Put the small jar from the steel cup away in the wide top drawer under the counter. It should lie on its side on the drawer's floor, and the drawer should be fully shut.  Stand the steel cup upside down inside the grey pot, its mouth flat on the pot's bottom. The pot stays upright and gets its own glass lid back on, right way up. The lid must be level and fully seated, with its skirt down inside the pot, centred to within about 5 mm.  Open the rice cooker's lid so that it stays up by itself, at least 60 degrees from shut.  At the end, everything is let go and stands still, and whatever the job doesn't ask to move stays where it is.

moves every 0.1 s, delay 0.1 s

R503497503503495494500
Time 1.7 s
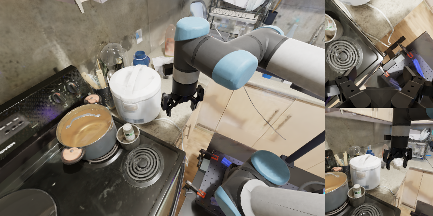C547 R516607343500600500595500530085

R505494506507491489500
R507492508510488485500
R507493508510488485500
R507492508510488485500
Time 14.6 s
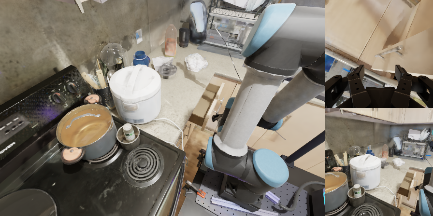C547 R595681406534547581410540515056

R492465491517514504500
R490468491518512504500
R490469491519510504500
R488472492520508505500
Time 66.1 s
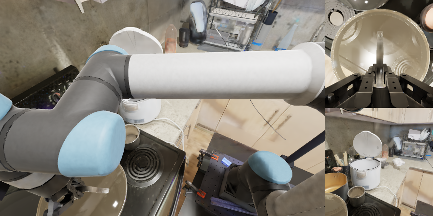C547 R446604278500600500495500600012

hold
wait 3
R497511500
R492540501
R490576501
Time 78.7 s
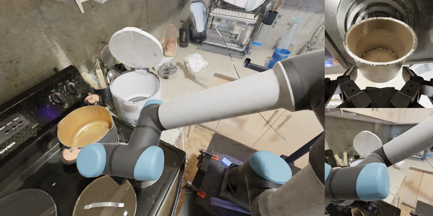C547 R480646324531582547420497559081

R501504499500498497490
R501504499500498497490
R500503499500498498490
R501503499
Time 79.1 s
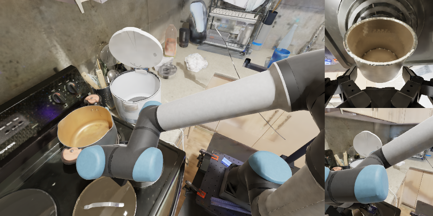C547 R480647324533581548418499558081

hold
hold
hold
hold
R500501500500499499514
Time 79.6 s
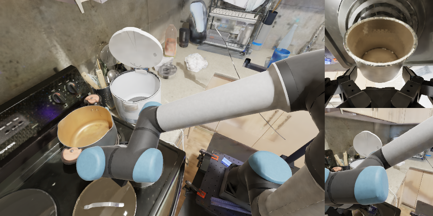C547 R480648324533581548418499557081

hold
hold
hold
hold
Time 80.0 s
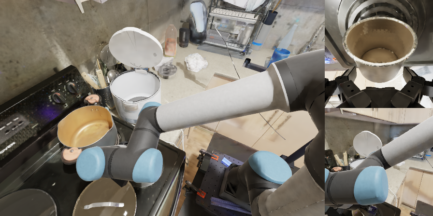C547 R480648324533581548417500556085

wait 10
R500496500494500504500
R500492500487500509500
R500493501482500512500
R500497502482500513500
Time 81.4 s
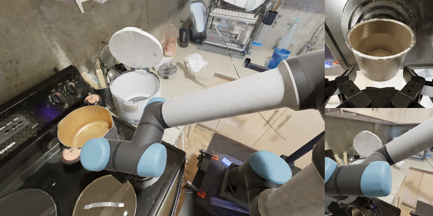C547 R480647324528588540417501556085

R501500502482500513500
R500500502482500513500
R500500502482500512500
R499501502483500512500
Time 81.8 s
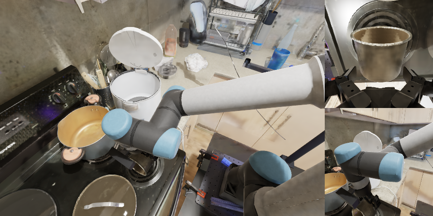C547 R481647324513598517417501556085

R499500501483501513500
R499499501483501513500
R498497500482501513500
R498497500482500513500
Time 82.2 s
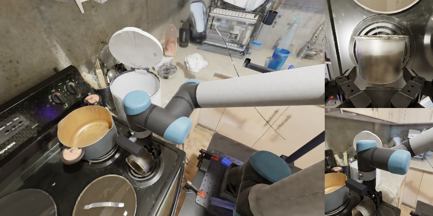C547 R480648324497600494417501556085

R498497499483500513500
R499497500483500512500
R499497500483501512500
R499496501482501512500
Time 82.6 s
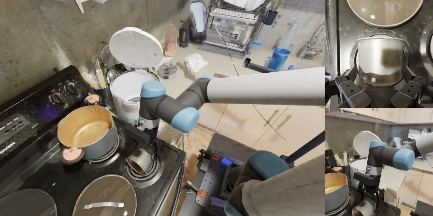C547 R480647323482594472417501555085

R499496501482501513500
R500496501482500513500
R500497501483500512500
R500497502483500512500
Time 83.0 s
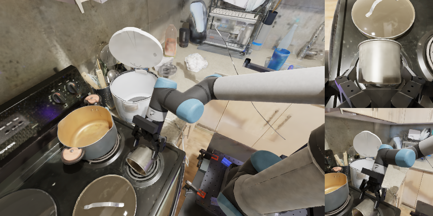C547 R479646322468581451417500555085

R500497502482501512500
R501498503482501512500
R501498502482500512500
R501497503482500512500
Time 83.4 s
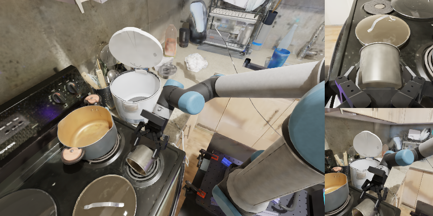C547 R479645322457562434417501556085

R500496503482500513500
R500496504483501512500
R500497504483501512500
R501497505483501512500
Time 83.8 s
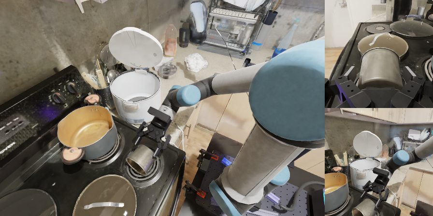C547 R480644322449537423417501555085

R500498505489500508500
R500497505490500508500
R501497504488500509500
R501498504489501508500
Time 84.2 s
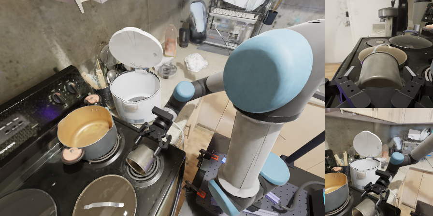C547 R480643323446521418417501555085

R500499503495501504500
R499499503
R500499502
R500500502
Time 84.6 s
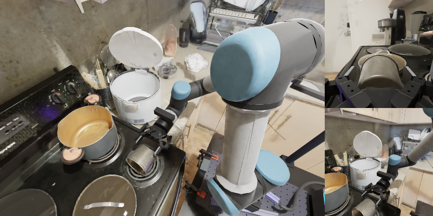C547 R480642323445509417417500556085

R500500502
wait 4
R499504500
R498511498
R498515496
R499510496
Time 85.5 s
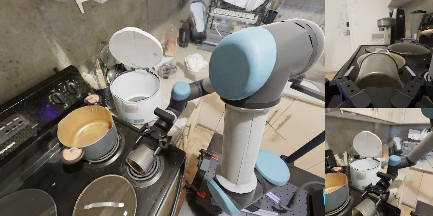C547 R480645324444509417417500556085

R499504498
hold
hold
hold
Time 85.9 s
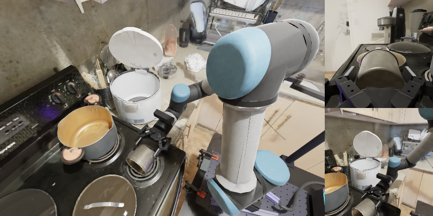C547 R479646323444509417417500556085

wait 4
R500499499500500500460
R500499499500500500460
R500498499500500500460
R500498500500500500460
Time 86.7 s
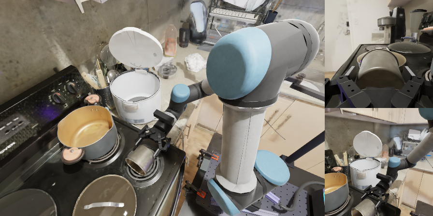C547 R479646323444509417417500556083

R500498500500500500460
R500497500500500500460
R500498500
hold
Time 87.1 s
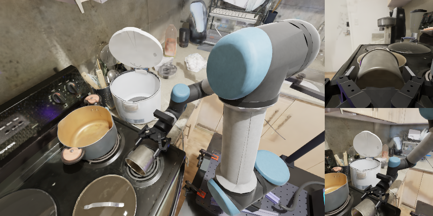C547 R479646323444509417417500556083

hold
hold
R498484502506500495490
R495469503512501490490
R493460505516502487490
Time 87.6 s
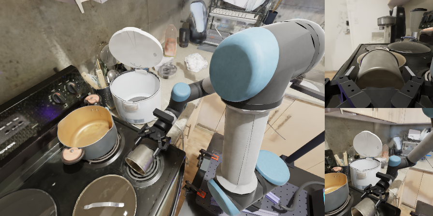C547 R479645323444511418417501556083

R492462505516502487490
R491464506516502487490
R490464506516501487490
R489466507516501487490
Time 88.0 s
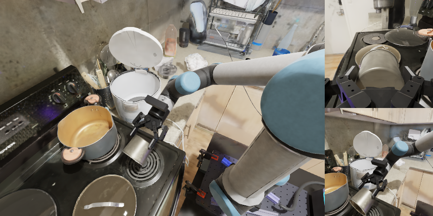C547 R476630325447537424419503558083

R489466507516501487490
R488467508516502488490
R488466508516502488490
R487467509516502488490
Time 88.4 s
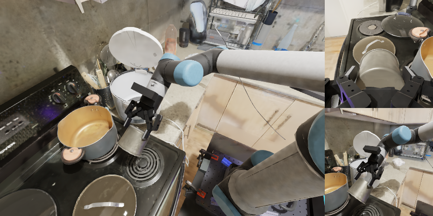C547 R472616328454562436421504561082

R487467509516502487490
R487468509516502487490
R487468509516502487490
R486469510517502487490
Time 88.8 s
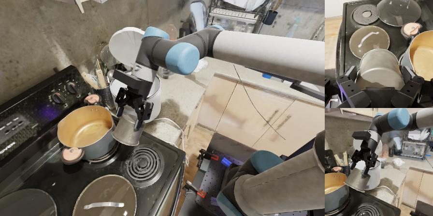C547 R467605331465580451423505563082

R486469510516501487490
R491480507510501492490
R496492503504500497490
hold
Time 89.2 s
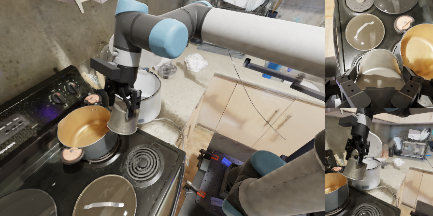C547 R463595334476591466424504565083

hold
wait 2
R497501503501500499490
R488502509503500496490
R475504516506500491490
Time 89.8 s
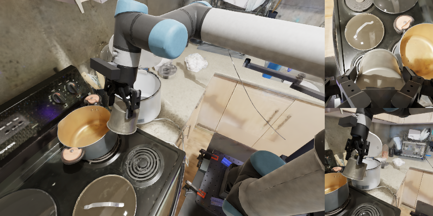C547 R463595334476591467424504565083

R462507522509501488490
R450511525512501486490
R441516524514501485490
R435520521516501485490
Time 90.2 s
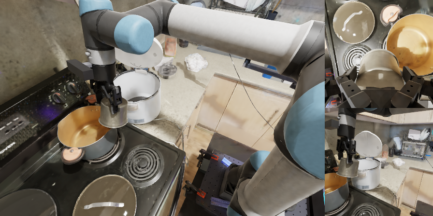C547 R448598343491597479426507567083

R433524516517502487490
R436525510517502490490
R443524504515501492490
R455520500512501494490
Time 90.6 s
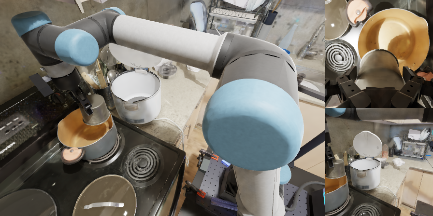C547 R424606348506600500428504569082

R472514499508500496490
R488507499504500498490
R497502499
R500501500
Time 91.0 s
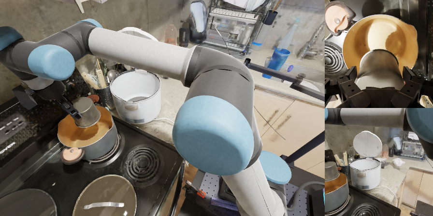C547 R414611348510599510428500570082

R500501500
hold
hold
hold
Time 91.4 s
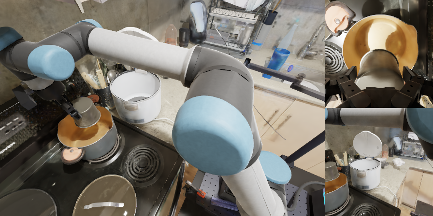C547 R414611348510599510428500570082

hold
R498512501
R495542502
R494577503
R498598501
R503595499
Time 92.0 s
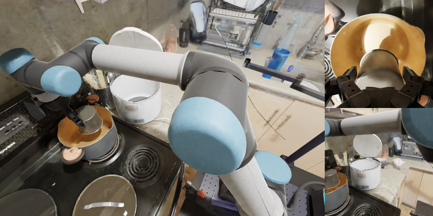C547 R412629349510599510428500570082

R506568497
R504533498
R502509499
hold
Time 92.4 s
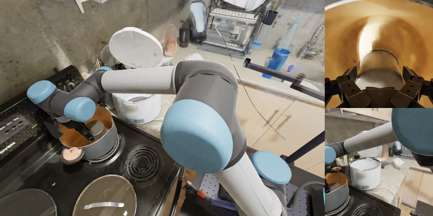C547 R414650348510599510428500570082

hold
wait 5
R501501500500500500514
hold
hold
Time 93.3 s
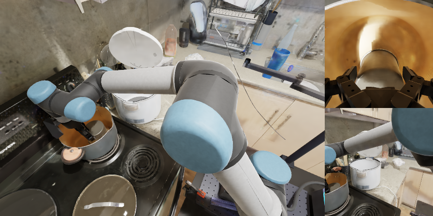C547 R414650348510599510428500570083

hold
hold
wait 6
R499476499
R498452498
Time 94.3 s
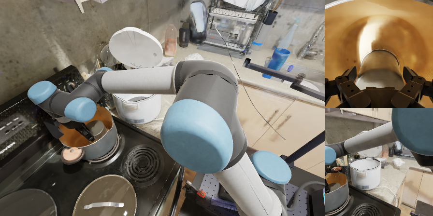C547 R414651348510599510428500570085

R499440498500501501500
R500445498
R504450491499507502500
R507450484498511503500
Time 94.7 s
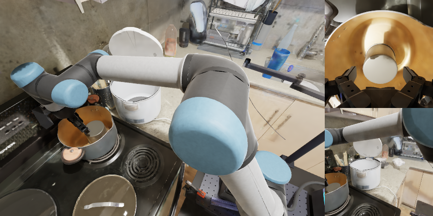C547 R414632347510599509429501571085

R511449474498517505500
R513448469498519505500
R514450465498522506500
R514454465497522506500
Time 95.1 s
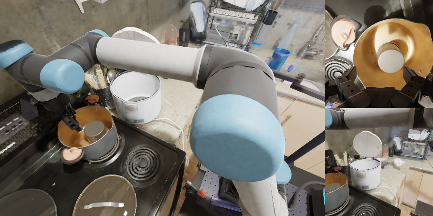C547 R418614338507600505446500584085

R514457465497522506500
R514459465497521505500
R509474478498513503500
R504487490499506502500
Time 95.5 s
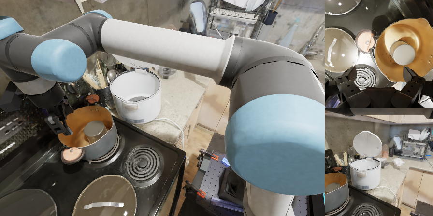C547 R423600327501600500471500596085

R500498499
R500498499
R500498499
R500498499
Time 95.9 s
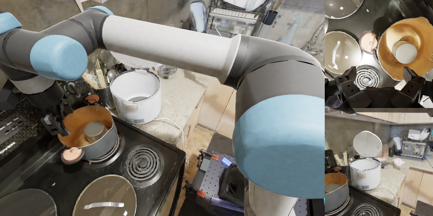C547 R424598325500600500473500596085

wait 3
R501504494
R502517479500502500500
R506535459500505500500
R513552440500509500500
R522562429500510500500
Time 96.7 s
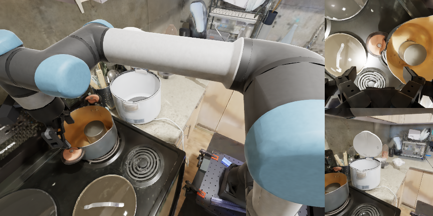C547 R424604318500600500476500597085

R532567424500511500500
R540565427500510500500
R543558435500509500500
R539546450500507500500
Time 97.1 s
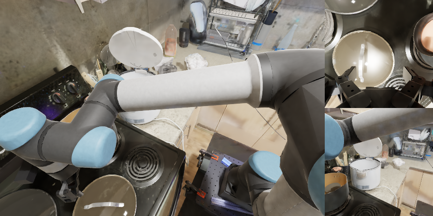C547 R435628292500600500489500599085

R526530469500505500500
R512513486
R503503496
hold
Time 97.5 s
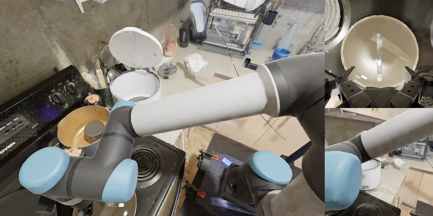C547 R446641278500600500496500600085

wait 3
R499513500
R499537500
R499547500
R500532500
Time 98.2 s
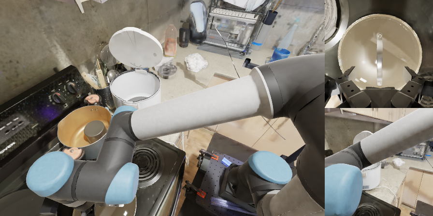C547 R446648278500600500496500600085

R500511500
R501502500
R501502500
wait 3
R500501500500499500460
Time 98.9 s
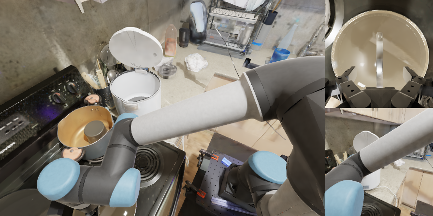C547 R446653278500600500496500600085

R500501500500499500460
R500501500500499500460
R500501500500500500460
R500500500500500500460
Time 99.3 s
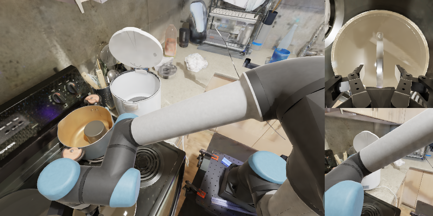C547 R446653278500600500495500600057

R500500500500500500460
R500500500500500500468
R500500500500500500482
R500500500500500500488
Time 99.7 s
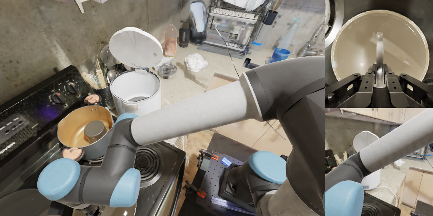C547 R446653278500600500496500600012

R500500500500500500488
R500500500500500500488
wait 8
R500477500500496500490
R501455500500492500490
R501437499500488500490
R500436499500487501490
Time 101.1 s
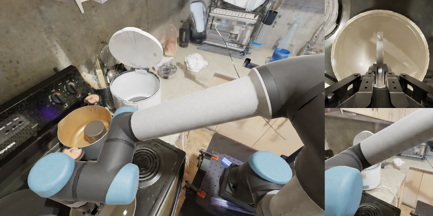C547 R446644278501600499489501599012

R499436500500486501490
R498438502500486501490
R496441507500486501490
R493442512500486501490
